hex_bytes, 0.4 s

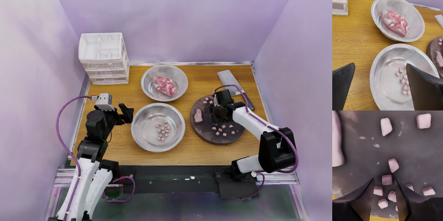R 274 898 448, -6 91 41, 99 -1 16, 33. L -195 717 417, 24 25 94, 94 -30 -16, 86. Camera 965, 0 87 50, 100 0 0

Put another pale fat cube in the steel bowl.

8007FC7FE8008008009D0800800800800800800000
